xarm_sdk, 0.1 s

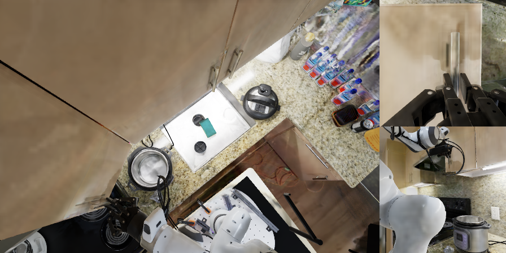R 414 239 852, 89 34 -31, -37 93 -2, 13. Camera 300 -9 1690, 17 -14 -98, -64 -77 0
arm.set_servo_cartesian([414.3, 238.6, 852.3, -176.7, 72.1, -155.4])
arm.set_gripper_position(145)

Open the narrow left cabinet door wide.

arm.set_servo_cartesian([376.3, 195.0, 853.2, -179.4, 73.0, -153.9])
arm.set_gripper_position(6)
